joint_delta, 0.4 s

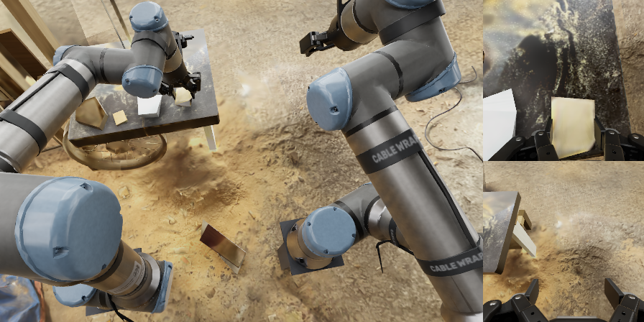R joints -72 -54 -112 -76 83 16, 380 -350 924, 47 1 -88, 0 -100 -1, 87. L joints -106 -98 -104 -64 87 -10, 485 10 693, 5 -8 -100, -11 -99 7, 53. Camera -88 -70 1455, 39 -7 -92, -18 -98 0

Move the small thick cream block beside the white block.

R500500500500500500501 L499496487517500499518
